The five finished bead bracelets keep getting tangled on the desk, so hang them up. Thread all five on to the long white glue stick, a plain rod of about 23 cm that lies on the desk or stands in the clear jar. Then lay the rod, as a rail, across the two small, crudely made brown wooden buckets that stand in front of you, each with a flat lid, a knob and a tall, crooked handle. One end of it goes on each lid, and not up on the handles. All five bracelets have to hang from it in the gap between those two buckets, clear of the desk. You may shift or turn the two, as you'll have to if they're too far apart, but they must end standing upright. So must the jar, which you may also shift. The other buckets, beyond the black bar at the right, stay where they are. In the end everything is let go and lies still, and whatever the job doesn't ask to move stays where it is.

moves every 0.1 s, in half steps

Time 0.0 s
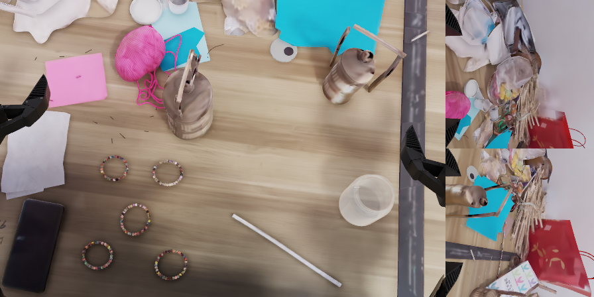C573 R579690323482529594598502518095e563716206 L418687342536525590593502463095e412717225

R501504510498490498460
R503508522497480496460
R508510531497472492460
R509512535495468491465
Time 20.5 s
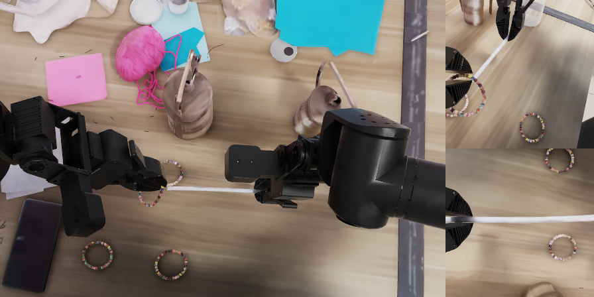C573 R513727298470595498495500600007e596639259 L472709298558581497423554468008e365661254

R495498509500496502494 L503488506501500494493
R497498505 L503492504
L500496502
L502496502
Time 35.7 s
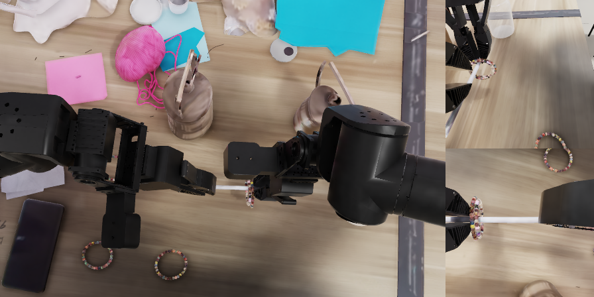C573 R513727299469595498494500600007e596639259 L491711296560580498421560507017e377665268

L488492498501498504508
L475484495501498508508
L452474493500496512506
L438468493500494516500
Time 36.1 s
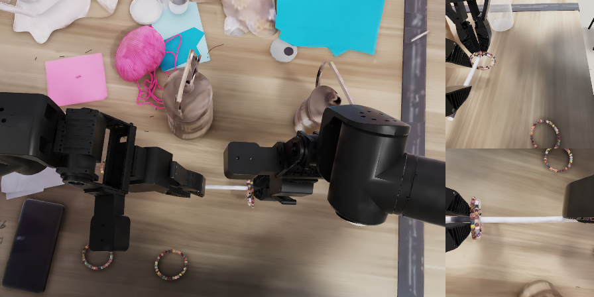C573 R513727299469595498494500600007e596639259 L484709294554584498416554505023e374662266

L449472495502496514500
L448486491500496516500
L434500487499494520500
L436502487501494518500
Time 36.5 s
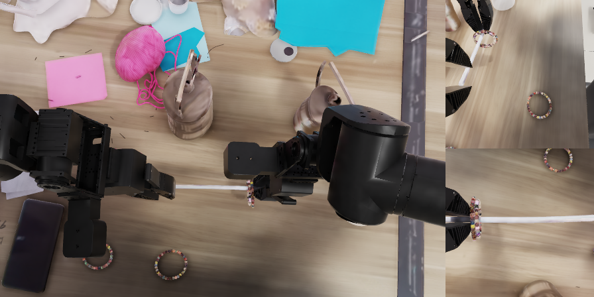C573 R513727299469595498494500600007e596639259 L472707292543590500410543502024e369658262

L444520502501496518500
L448538515499496520500
L450544521497494523500
L459546526497494521500
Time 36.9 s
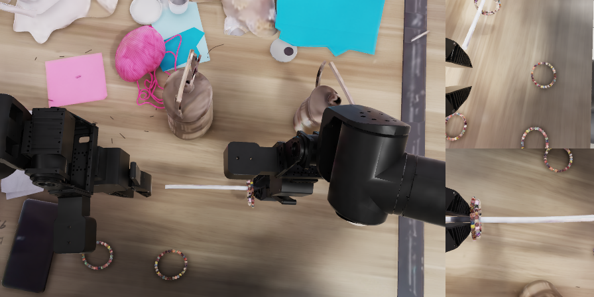C573 R513727299469595498494500600007e596639259 L461714296529596501404529499024e368658261

L467552535499494518500
L469552535499494518500e518528514
L472552534499496518500e521530517
L477554538498496516500
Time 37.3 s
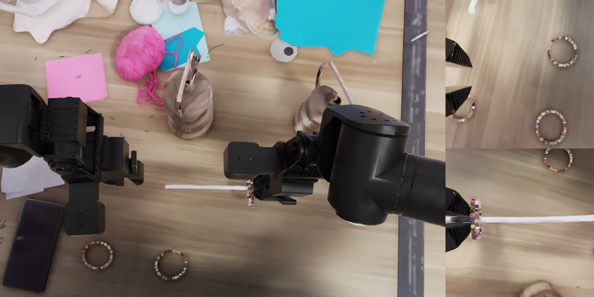C573 R513727299469595498494500600007e596639259 L455724303516599501401516495024e372662264

L475552538498494516500
L478548529498494514500
L483542523498496512500
L484536516497498510500
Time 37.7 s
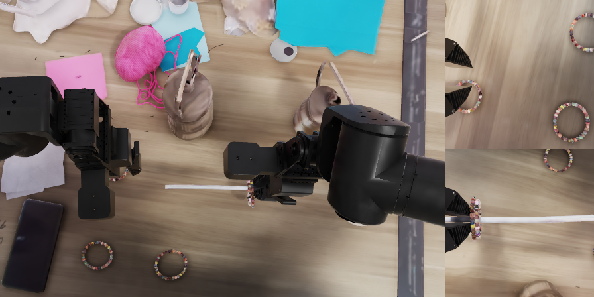C573 R513727299469595498494500600007e596639259 L451733309507600501401507492024e376665268

L488528514499498508500
L490522512499498506500
L495514505
L494512503501500504500
